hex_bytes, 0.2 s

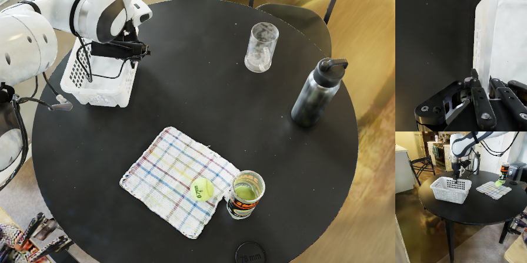R -214 836 658, -3 100 0, -99 -3 11, 13. Camera 950, 0 89 45, 100 0 0

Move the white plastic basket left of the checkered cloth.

85585D80A80E7FE627FF5
